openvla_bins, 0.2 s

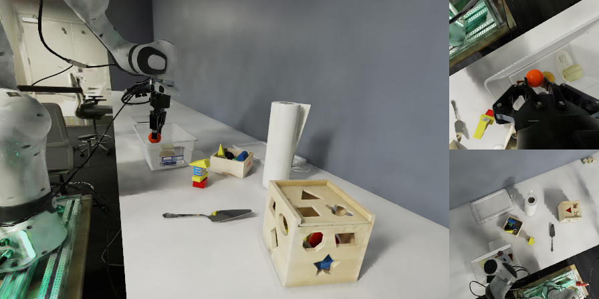R -273 -58 898, -18 94 28, 1 -28 96, 45. Camera 350, 5 -95 -31

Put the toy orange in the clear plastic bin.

127 142 133 128 129 128 14
